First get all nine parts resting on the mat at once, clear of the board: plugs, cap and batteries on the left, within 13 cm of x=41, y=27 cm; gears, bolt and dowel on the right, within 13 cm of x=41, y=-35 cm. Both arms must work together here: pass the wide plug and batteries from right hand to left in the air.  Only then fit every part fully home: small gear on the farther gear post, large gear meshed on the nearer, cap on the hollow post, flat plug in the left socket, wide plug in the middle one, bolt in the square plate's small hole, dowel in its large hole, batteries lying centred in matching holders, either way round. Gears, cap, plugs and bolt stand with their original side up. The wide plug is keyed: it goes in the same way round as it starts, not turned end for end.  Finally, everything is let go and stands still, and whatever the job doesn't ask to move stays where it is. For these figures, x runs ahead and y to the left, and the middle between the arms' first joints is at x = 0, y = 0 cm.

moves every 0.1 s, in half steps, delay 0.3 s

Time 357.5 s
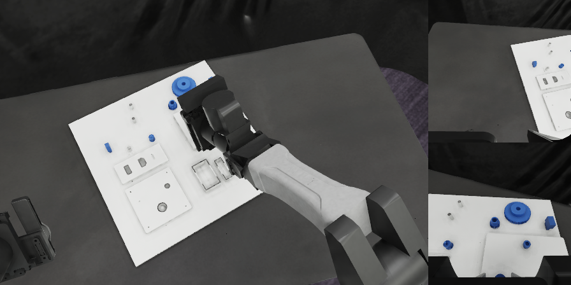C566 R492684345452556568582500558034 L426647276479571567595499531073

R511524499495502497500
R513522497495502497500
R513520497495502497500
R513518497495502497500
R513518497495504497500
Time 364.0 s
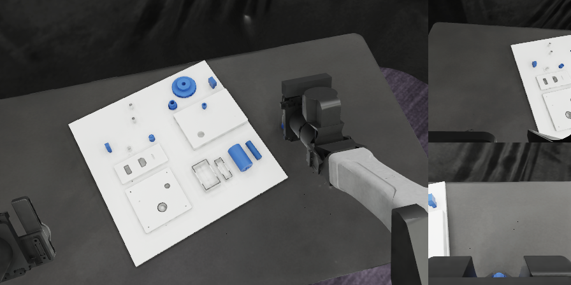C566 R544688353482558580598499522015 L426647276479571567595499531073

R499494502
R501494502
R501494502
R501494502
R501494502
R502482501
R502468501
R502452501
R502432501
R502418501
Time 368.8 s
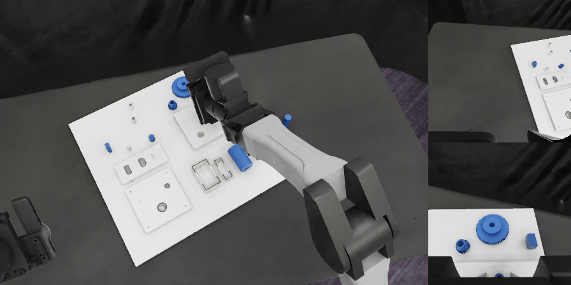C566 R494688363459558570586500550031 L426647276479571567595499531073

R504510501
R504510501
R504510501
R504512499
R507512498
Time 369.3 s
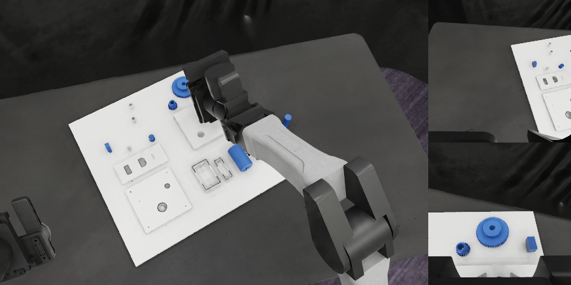C566 R494688363458557571586500550031 L426647276479571567595499531073

R505512497
R504506499
hold
hold
hold
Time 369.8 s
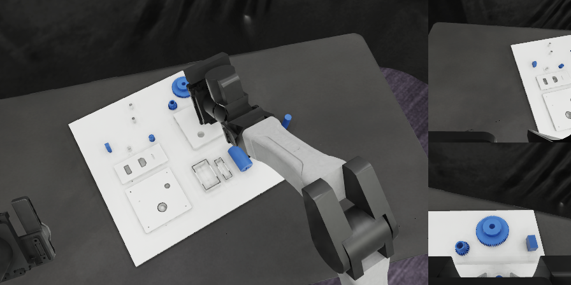C566 R494689363458557571586500550031 L426647276479571567595499531073

hold
R502498501498500499474
R502498501498500499474
R502498501498500499486
hold
hold
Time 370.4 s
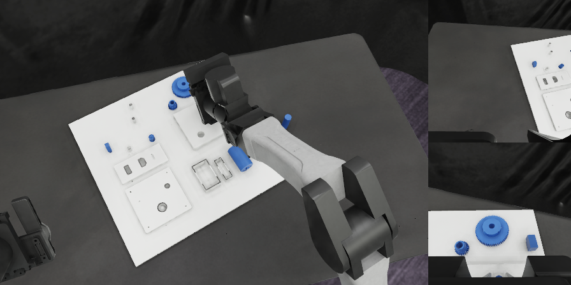C566 R494689363459557571586500550010 L426647276479571567595499531073

hold
R499492502
R499486502
R499480504
R497476505
R497464503
R498452506
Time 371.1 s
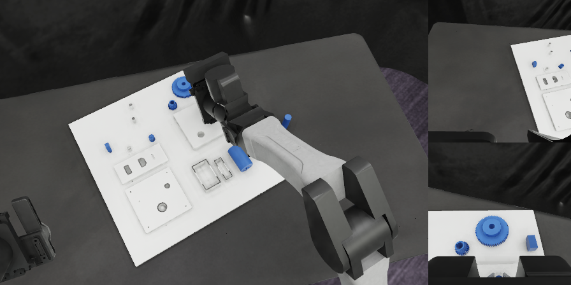C566 R494689363459557571586500550010 L426647276479571567595499531073

R499438504
R499424504503500503490
R512406501507504506490
R525388498511506507490
R564388486518514511490
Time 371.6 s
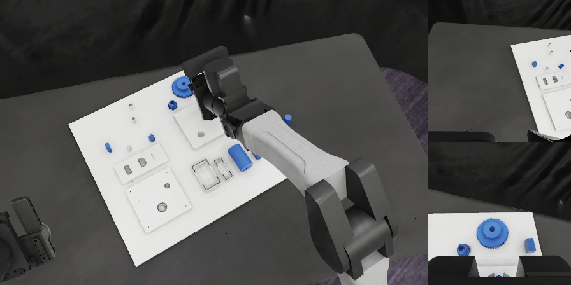C566 R494684364459559570586500550010 L426647276479571567595499531073

R597386478525520515490
R634416462524524512490
R648442464522528512490
R649462460518526509490
R642470454516524508490
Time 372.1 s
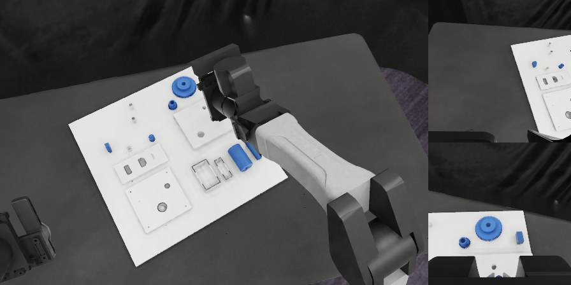C566 R505678357463558573589500546010 L426647276479571567595499531073

R624470462518522509490
R607468470522520510490
R565480490525512508490
R532494502523506508490
R508506508517502506490
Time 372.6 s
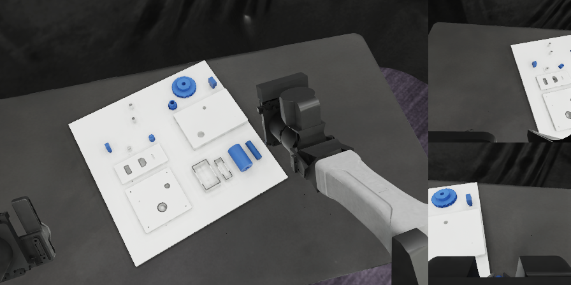C566 R535683345477559577596499529010 L426647276479571567595499531073

R500514508511500505490
R502526501503500503490
R503538488496500501490
R503528488
R502510494
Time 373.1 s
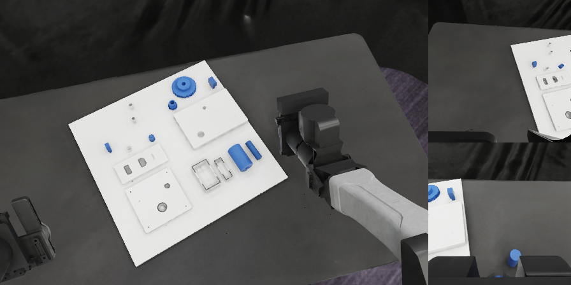C566 R540688344479555580597499526010 L426647276479571567595499531073

hold
hold
R501498498503500503521
R501498498503500503521
R501498498501500502520
R500494500
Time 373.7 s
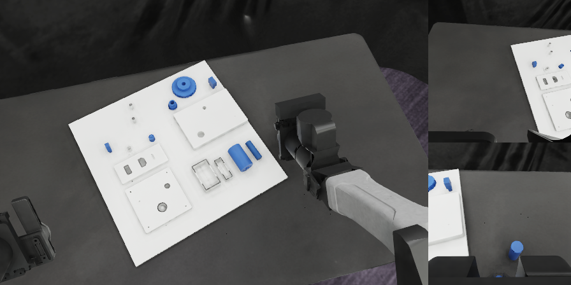C566 R540691343479558579597499526011 L426647276479571567595499531073

R499478504
R497464503
R497446503
R497428503
R497408505502500501500
R496396507
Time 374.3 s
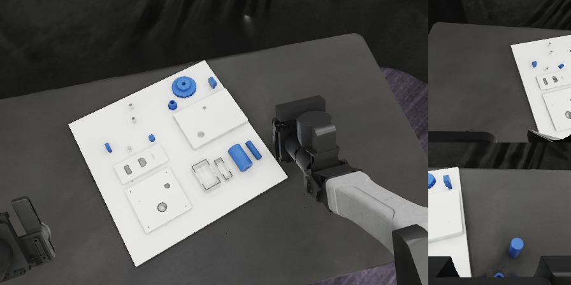C566 R541692342479559578597499526031 L426647276479571567595499531073

R488396507
R481404503
R437438511496492499500
R395466516494484498500
R360498523494478498500
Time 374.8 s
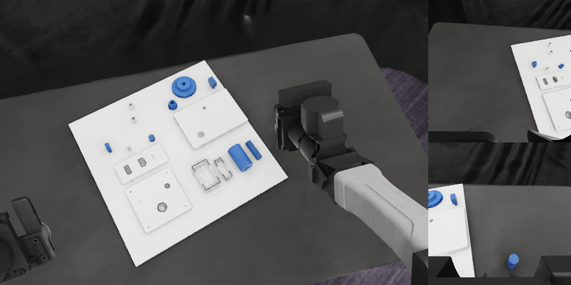C566 R539678345479556580597499526031 L426647276479571567595499531073

R348532527488476497500
R355550526486478496500
R360544530488478497500
R359530534492478498500
R354520536496476501500
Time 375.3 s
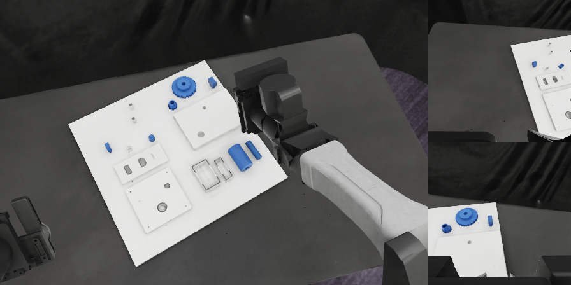C566 R510677352464556575590499544031 L426647276479571567595499531073

R366518531496478499500
R379522522494480498500
R415524509491486496500
R444524502489490495500
R473520493489494495500
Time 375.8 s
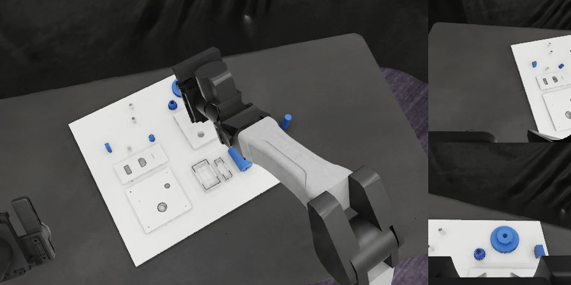C566 R482681362453553571583499555031 L426647276479571567595499531073

R488514489491496496500
R495514486491496496500
R495512486491496496500
R495510488493496496500
R493510488493496496500
